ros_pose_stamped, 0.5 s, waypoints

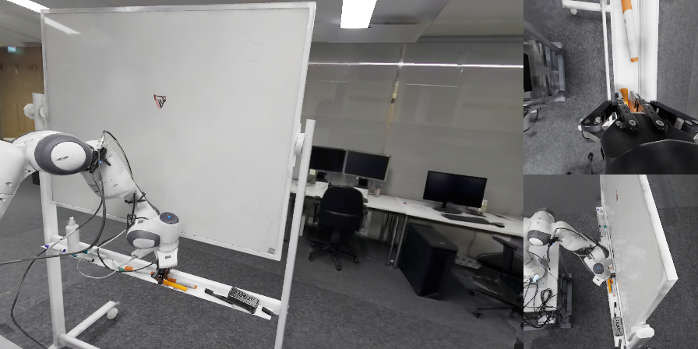R 553 -106 7, 19 21 -96, 98 0 19, 24. Camera -185 -739 702, 93 30 -20, 33 -94 11
pose: {position: {x: 0.5527, y: -0.1062, z: 0.0071}, orientation: {x: -0.694, y: -0.705, z: -0.143, w: 0.009}}
gripper: {position: 0.0244}

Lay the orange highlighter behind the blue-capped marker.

pose: {position: {x: 0.5537, y: -0.1044, z: 0.0042}, orientation: {x: -0.702, y: -0.698, z: -0.142, w: -0.002}}
gripper: {position: 0.0243}
